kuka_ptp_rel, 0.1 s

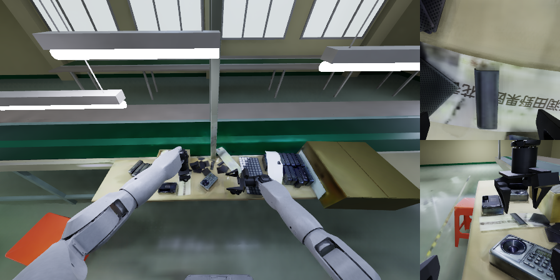R joints -19 -21 30 60 -30 21 76, 557 -43 115, 1 100 1, 100 0 -1, 89. L joints 41 32 -58 -65 -26 38 71, 640 226 48, -1 0 -100, -97 -23 1, 83. Torso joints -168. Base. Camera 157 62 834, 72 0 -69, 0 -100 0

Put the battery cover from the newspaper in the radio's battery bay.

R: GRIP(90.0)
L: PTP_REL {A1 -0.35, A2 -0.08, A3 0.95, A4 0.00, A5 -0.70, A6 -0.07, A7 0.09}
L: GRIP(84.2)
